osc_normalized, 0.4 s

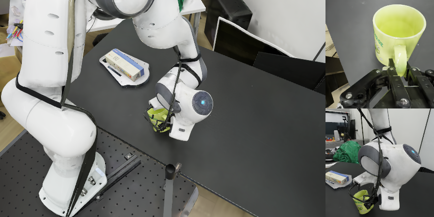R 334 -128 95, 15 42 -90, 92 -40 -3, 17. Camera -144 -395 1010, 48 29 -83, 51 -86 0

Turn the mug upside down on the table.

[0.058, 0.056, 0.100, -0.428, 0.238, -0.147, 0.99]
